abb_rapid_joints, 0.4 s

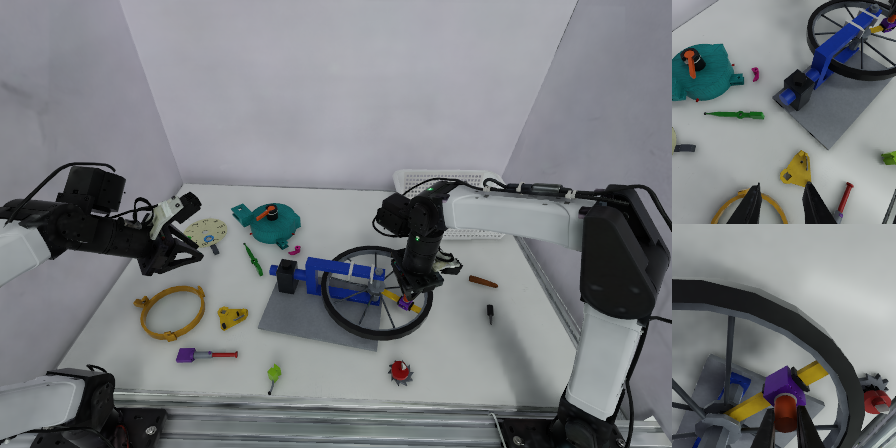R joints 44 108 85 -66 0 114, 252 -153 100, 0 1 -100, -94 -35 0, 14. L joints -5 58 50 -45 34 37, 250 282 212, 44 -60 -67, -81 -59 -1, 22. Camera -174 11 666, 75 0 -66, 2 -100 2
T_ROB_R: MoveAbsJ [44.3,108.2,85.0,-66.5,-0.2,114.2], vmax, fine, tool0;
T_ROB_R: g_MoveTo 14.4;
T_ROB_L: MoveAbsJ [-5.5,58.0,50.1,-45.0,33.9,37.0], vmax, fine, tool0;
T_ROB_L: g_MoveTo 22.1;

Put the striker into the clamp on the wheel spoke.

T_ROB_R: MoveAbsJ [44.4,108.3,85.1,-66.5,-0.2,114.2], vmax, fine, tool0;
T_ROB_R: g_MoveTo 24.7;
T_ROB_L: g_MoveTo 22.0;
